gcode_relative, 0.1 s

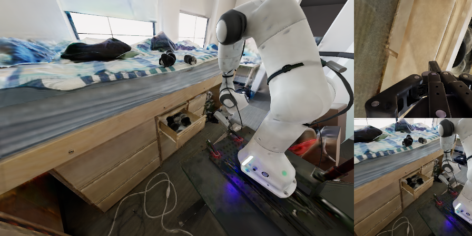R 430 -146 -462, 54 27 -80, 65 46 60, 0. Camera -48 488 111, 66 -46 -59, -54 -84 4

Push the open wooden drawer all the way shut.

G91 G1 X1.8 Y0.2 Z-11.5 A1.2 B-0.5 C-0.9 S0.0
